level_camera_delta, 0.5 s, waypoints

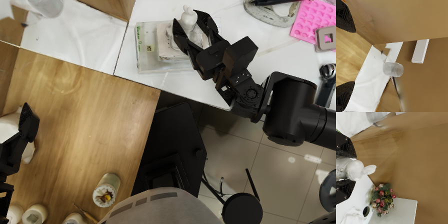R 77 517 190, -45 38 81, 88 1 48, 40. L -338 499 -21, -14 59 79, 98 -1 19, 92. Camera 710, 7 99 -8, 100 -7 0

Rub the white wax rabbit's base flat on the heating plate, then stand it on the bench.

R557507501499499499480
